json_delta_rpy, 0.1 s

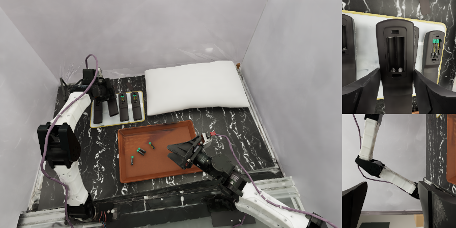R 171 -65 229, 66 75 -2, -2 -1 -100, 82. L 538 233 115, 64 -10 -76, 14 -96 25, 49. Camera -83 -50 917, 52 -3 -85, -8 -100 -1

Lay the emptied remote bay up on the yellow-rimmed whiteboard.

{"left": {"position": {"x": 3.8, "y": 2.4, "z": -10.7}, "rotation": {"roll": 1.9, "pitch": 0.8, "yaw": -0.7}, "grip": 0.07}}
